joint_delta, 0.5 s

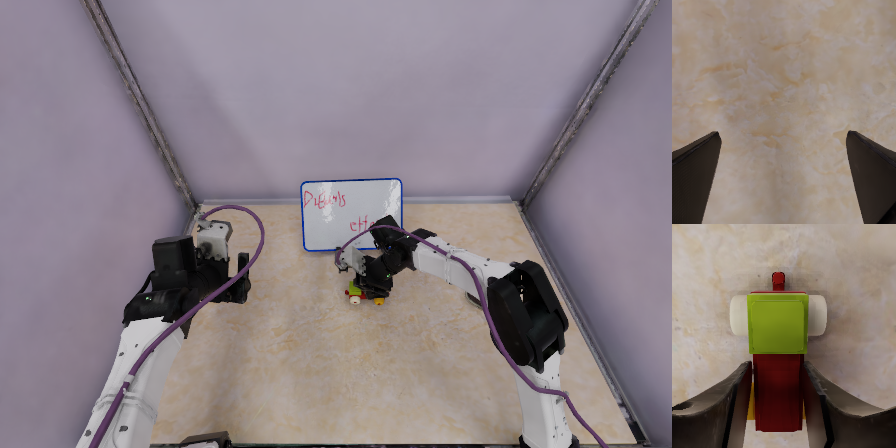R joints 32 125 98 -41 -24 -51, 391 -9 42, 6 53 -84, 100 -5 4, 33. L joints 7 66 57 -31 13 11, 329 318 194, 75 -12 -65, -16 -99 0, 87. Camera -46 72 813, 66 1 -75, 0 -100 -1

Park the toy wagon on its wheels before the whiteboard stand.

R506515493506464485486 L500500500500500500501
